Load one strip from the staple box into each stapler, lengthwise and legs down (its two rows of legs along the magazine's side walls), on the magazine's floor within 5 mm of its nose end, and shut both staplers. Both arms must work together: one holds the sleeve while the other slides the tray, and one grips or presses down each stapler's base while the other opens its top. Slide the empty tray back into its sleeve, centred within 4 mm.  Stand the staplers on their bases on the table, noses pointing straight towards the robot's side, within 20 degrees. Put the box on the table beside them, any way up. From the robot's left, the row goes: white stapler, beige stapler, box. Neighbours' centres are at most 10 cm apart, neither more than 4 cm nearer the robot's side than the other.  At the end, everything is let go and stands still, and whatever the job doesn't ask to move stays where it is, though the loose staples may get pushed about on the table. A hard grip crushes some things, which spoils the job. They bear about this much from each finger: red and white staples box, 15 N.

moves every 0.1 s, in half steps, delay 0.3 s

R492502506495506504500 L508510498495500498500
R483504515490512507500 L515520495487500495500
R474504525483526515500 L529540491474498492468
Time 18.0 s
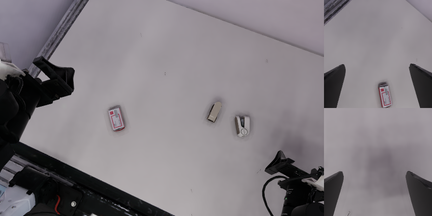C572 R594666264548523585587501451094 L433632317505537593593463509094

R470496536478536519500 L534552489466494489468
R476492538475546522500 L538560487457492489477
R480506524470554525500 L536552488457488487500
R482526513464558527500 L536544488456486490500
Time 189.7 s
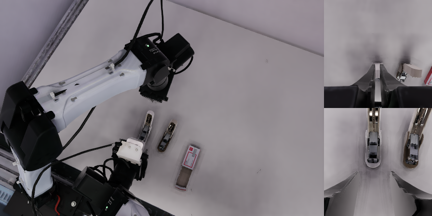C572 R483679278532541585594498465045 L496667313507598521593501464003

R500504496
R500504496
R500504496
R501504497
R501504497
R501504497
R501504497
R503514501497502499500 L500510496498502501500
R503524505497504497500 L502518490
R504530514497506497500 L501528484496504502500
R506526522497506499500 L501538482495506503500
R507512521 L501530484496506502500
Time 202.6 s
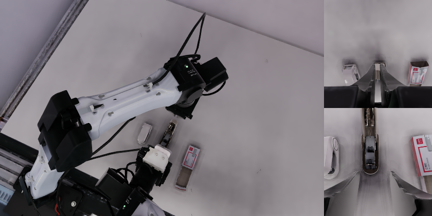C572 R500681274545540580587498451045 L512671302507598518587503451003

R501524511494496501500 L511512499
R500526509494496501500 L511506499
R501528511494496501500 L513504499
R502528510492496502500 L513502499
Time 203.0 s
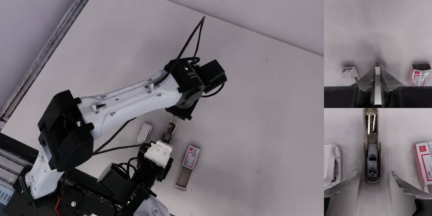C572 R500681277545539580587499451045 L512674302507598518587503451003

R498528505492496502500 L513502499
R494526501493496503500 L511500499
R490526498493494503500 L509496500
R489526496493494503500 L507494501
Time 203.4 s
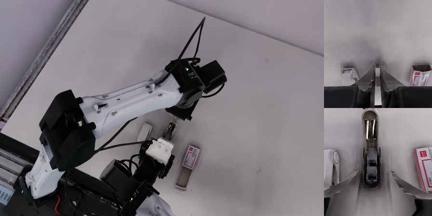C572 R502682279546538581587499451045 L512675302506598517587503451003

R491524495493494503500 L505492502
R490524493491496504500 L504494500
R491522495493496503500 L503496501
R494516496495498503500
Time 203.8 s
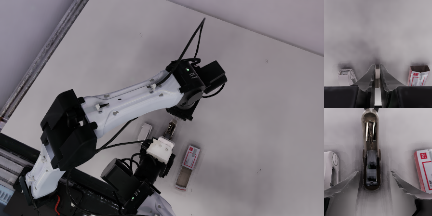C572 R502682280546537581587498451045 L513675302507598516587502451003

R495508498
R496500500
hold
hold
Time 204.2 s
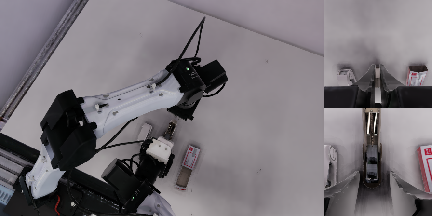C572 R502685279544540580588497453045 L514675302508598517588501452003

hold
hold
hold
hold
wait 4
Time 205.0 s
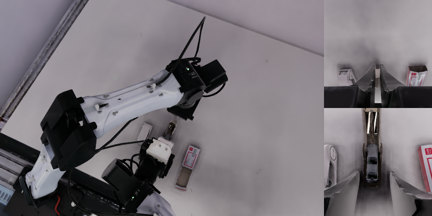C572 R501685279544541580588498453045 L514675302508598517588501452003

R500498500500500500460
R501498502500500500460
R503498501500500500466
R502498499502500499474
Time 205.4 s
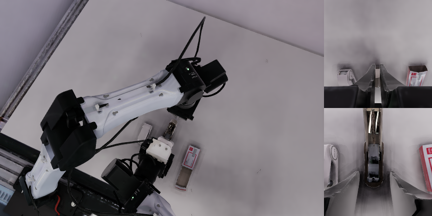C572 R501685279543541580588499453040 L514675302508598517588501452003

R502498499501500497474
R502498499502500499474
hold
hold
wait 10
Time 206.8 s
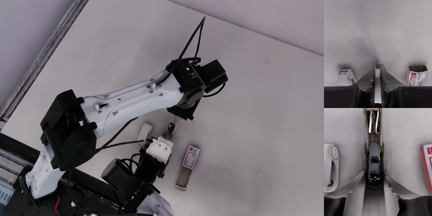C572 R501685279543541580588499453027 L514675302508598517588501452003

L492500488498500501500
L485500476495500504500
L479498464494500505500
L471498452490500507500
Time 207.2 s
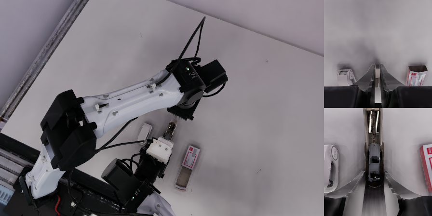C572 R501685279543541580588499453027 L514675302508598517588501452003

L464496446486500509500
L463484444485498507500
L465478443483498506500
L464478442480498505500
L463484438477498508500
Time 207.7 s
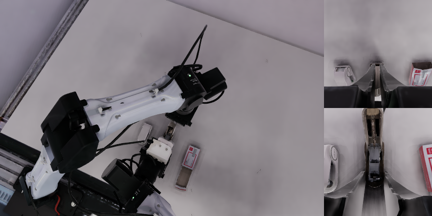C572 R501685279544541580588499453027 L512677298504599514587503451003

L460490437476498509500
L461494439479498507500
L462496441485498505500
L471482456492496502500
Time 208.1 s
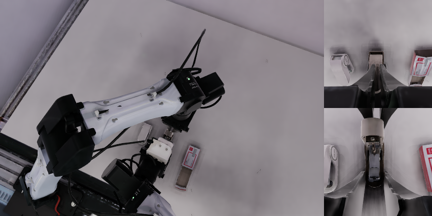C572 R501685279544541580588499453027 L509676293501600508587503450003

L484466470
L497452499501496493500
L503448516503496492500
L508448523505496491500
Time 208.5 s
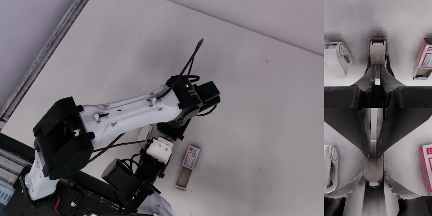C572 R501685279544541580588499453027 L504678286496600501587504450003

L510448526506496493500
L501460526
L496468524503498501500
L489482518
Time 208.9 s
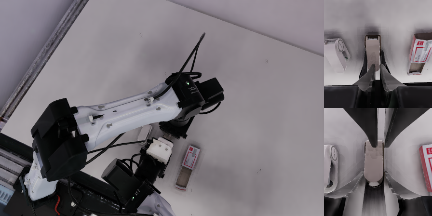C572 R501685279544541580588499453027 L507673287501600503587501450003

L484498512501500506500
L481508507499500507500
R504496498498496501490 L483512506499500507500
R509494496498492501490 L485512505499500507500
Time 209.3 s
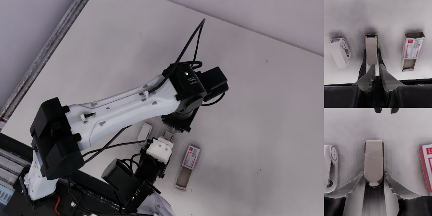C572 R501685279544541580588499453027 L509666290505600505587499451003

R507494497498492501490 L485512505499500507500
R503496501502490504490 L485512505499498507500
R499498507503490507490 L485510505499498507500
R499498507504490509490 L486510502498500505500
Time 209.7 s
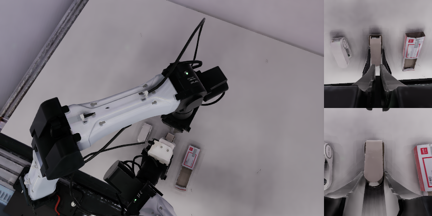C572 R503685277543541580589496454027 L509666290504600505587499451003

R495498509503494507490 L490508498
R489498514503496507490 L494508496
R487498515504498509490 L498504496
R487498515504498509490
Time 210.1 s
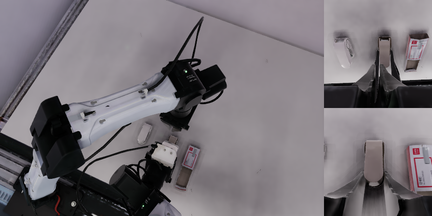C572 R505685276540541582591494458027 L508667291502600505588500452003

R487498515504500509490
R490498511504500509490
R493500510503500505490
R494500507
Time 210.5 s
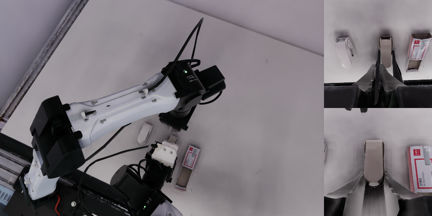C572 R505685276539541582591495460027 L507667291502600505587501452003

R495500504
hold
hold
hold
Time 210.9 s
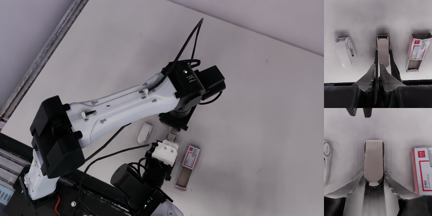C572 R504684277538541583591498460027 L507667291501600505587501452003

R498502501500500500520
R498502501500500500520
R498502501500500500519
hold
hold
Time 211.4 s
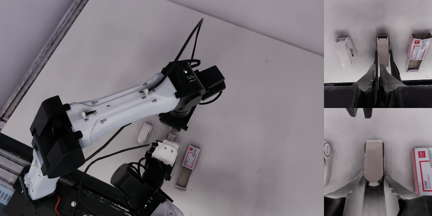C572 R504684277537541583591498460035 L507667291501600505587501451003

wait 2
R491498486 L511498486
R483492473 L521498475
R479484455 L538498458500496500540
R478478438 L553498447500492500540
R493468428503500497500 L566504443501488497540
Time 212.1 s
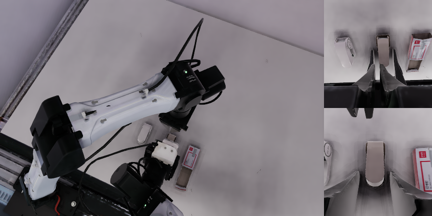C572 R504684278538541583591499459045 L507668290501600505587501451003

R510452427506502495500 L566514443503484497514
R523452445507504497500 L547512463503484497509
R538454434508506494477 L540518473503484497500
R546462419507506490477 L541518479504486494500
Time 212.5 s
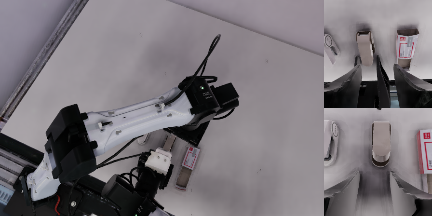C572 R499684270535543583592499462045 L514670282499600504587502451049

R548468414506504489482 L544516486505486491500
R551474404508502488500 L545516488507488490500
R555480409510504489500 L541512490506490489500
R557488414509504487500 L541506492506492489500
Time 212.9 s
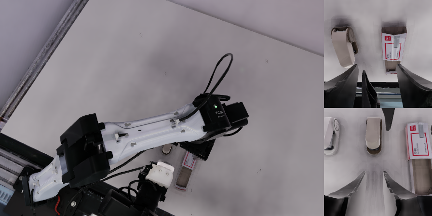C572 R499679262535542584592502461023 L517676275496600503589505454054

R555494424509504487500 L533498500506494489500
R553494438510504489500 L525494506505494491500
R551494448508504490500 L521492508506494493500
R544492462508502490500 L519488509506494493500
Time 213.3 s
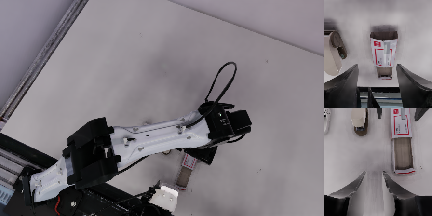C572 R501678250534540585592502462022 L520679272497600503590504456054

R544494471508502488500 L519488509506496493500
R542498476507500486500 L519486509505496491500
R540496482507500486500 L517488508506496493500
R539498489506498484500 L511492506504496494500
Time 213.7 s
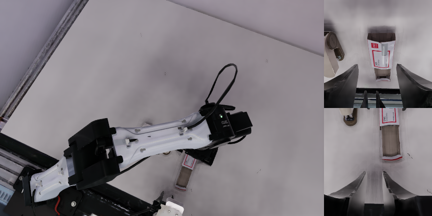C572 R504679244536539585592503460022 L521680272497600503590504457054

R539498498506498484500 L506494504
R539500504505498482500 L503494503
R535500510504498485500 L503494501
R531498510505498487500 L500494500
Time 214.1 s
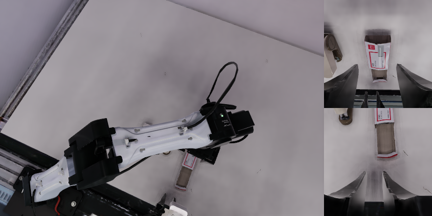C572 R505679242536539585591505459022 L523679273499600505591503458054

R530494508505498487500 L500494500
R526490504506498489500 L500494500
R525488502506498489500 L499496498
R525488502506498489500 L499496498
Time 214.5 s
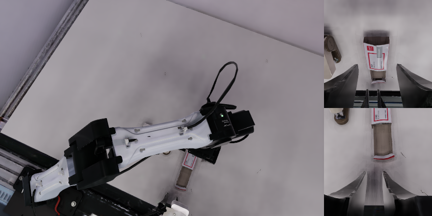C572 R507681243537538585591503459022 L524679273500600506591502459054

R527488501506498489500 L500496500
R522488501504500489500 L498496501
R513488500504500494500 L498496501
R505490502 L499496498
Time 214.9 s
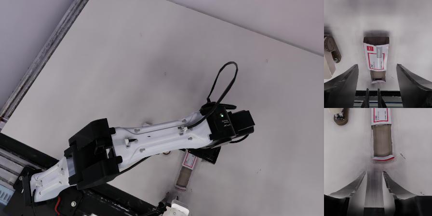C572 R507681243537538585591502460022 L524679273500600506591502459054

R504494500 L499496498
R504498498 L499496498
R503500497 L498496501
L497496499
